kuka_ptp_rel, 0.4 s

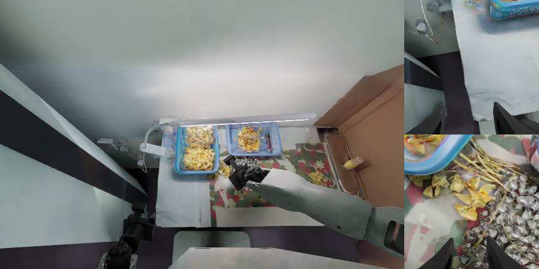R joints -21 -39 74 88 -55 -37 -18, 404 -84 70, 28 23 -93, 64 -77 0, 34. L joints -50 10 5 -113 3 23 10, 230 274 152, 63 -11 -77, -16 -99 0, 49. Torso joints -45. Base. Head 0 63. Camera 160 61 980, 45 0 -89, 1 -100 0

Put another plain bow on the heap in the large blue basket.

R: PTP_REL {A1 -1.08, A2 0.40, A3 2.31, A4 -1.06, A5 -0.67, A6 1.13, A7 0.33}
R: GRIP(32.9)
L: GRIP(49.4)
